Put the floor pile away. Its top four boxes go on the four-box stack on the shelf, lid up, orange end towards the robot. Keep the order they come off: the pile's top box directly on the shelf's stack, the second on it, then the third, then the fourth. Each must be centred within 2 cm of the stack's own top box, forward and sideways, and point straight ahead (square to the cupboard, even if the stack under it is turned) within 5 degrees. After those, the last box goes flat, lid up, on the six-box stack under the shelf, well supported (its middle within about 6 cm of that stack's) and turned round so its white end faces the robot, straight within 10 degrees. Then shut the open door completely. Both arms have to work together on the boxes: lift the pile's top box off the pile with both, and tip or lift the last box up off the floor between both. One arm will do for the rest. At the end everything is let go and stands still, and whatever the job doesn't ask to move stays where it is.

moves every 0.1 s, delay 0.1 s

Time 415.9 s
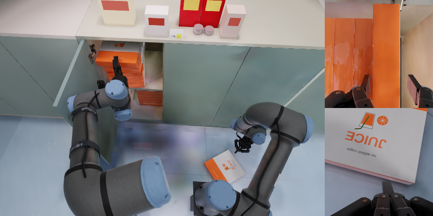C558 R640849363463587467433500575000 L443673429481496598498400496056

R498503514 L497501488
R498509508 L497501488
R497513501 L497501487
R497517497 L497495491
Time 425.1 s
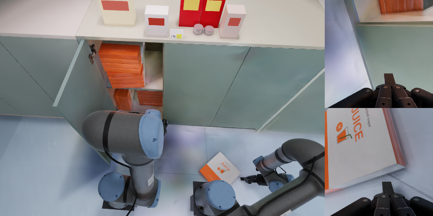C558 R643857316436574518575555537000 L507769384530569565524428565000

hold
L503501503
L512505510500504500500
L527511519500509500500
L542519526500514501500
L556528529500518501500
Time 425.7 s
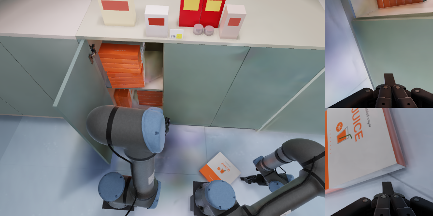C558 R643857316436574518575555537000 L514772389534570563528428564000

L569539530500521501500
L580551526500524501500
L589562518500525501500
L594572507500527501500
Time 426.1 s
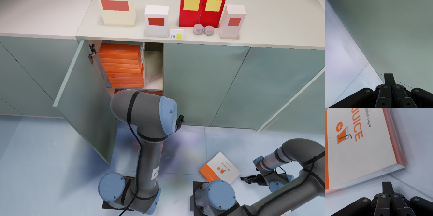C558 R643857316436574518575555537000 L540787398549570552545429553000

L596581495501527500500
L594588481501527500500
L588591469501526500500
L579590459501525500500
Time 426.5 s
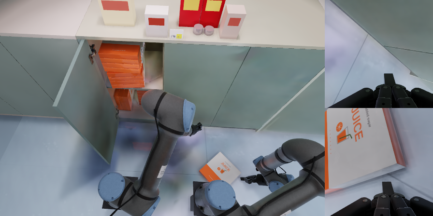C558 R643857316436574518575555537000 L575817394564570533561428534000

L567585452501523499500
L555577450501520499500
L542565454501517499500
L529549462501512500500
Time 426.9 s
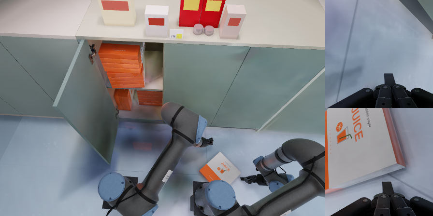C558 R643857316436574518575555537000 L598847377571569515567427515000

L516530475500507500500
L507513489500503500500
L501504498
hold
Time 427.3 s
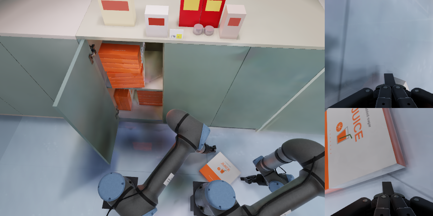C558 R643857316436574518575555537000 L604857368572568509568427509000

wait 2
R499502501 L501502498
R498503502 L502504497
R498504503 L503504496
R497505503 L502504497
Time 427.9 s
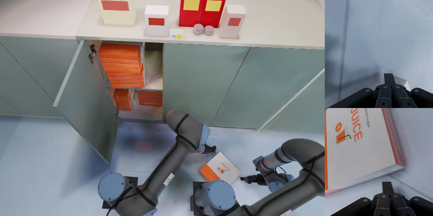C558 R643857317436574519575555537000 L604858368572568509568427508000

R497505502 L502503497
R496505502 L502503498
R497504502 L503502498
R497504502 L502503499
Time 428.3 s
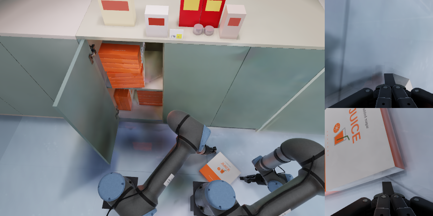C558 R643858318436574519575555537000 L604859367572568509568427508000

R498503501 L501502499
R497502501 L501501499
R497501501 L502500498
R496501502 L502500497
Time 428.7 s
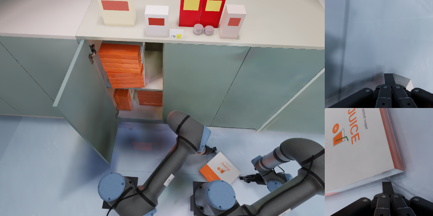C558 R642859318436574519575555537000 L605860366572568509568427508000

R496501502 L502500498
R497501502 L502500498
R497501502 L503499498
R497502502 L503499498
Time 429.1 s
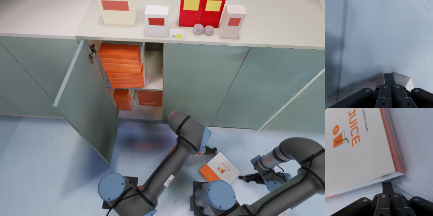C558 R642859319436574519575555537000 L605860365572568509568427508000

R496502502 L503499498
R496502501 L503499499
R496501501 L503499499
R497501501 L502499500
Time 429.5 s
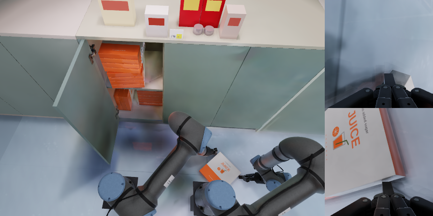C558 R641859320436575519575555537000 L606860365572568509568427508000

R497501500
R497501500
R497501500
R498501500
R498501500
R498501500
R498501500
R498501500
R498501500
R498501500
R498501500
R498501500
R498501501 L501499499
R497500501 L502498498
R497494501 L502492499
R497488501 L501486498
R498484501 L501482498
R499488502 L501487498
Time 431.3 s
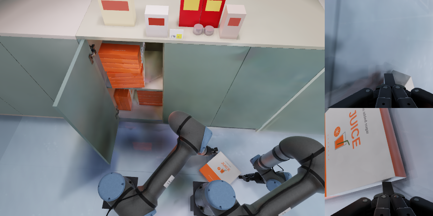C558 R641857320436575518575555537000 L606858365572568509568427508000

R496489503 L499488499
R493488503 L496487499
R491485504 L494484500
R492485504 L494483500
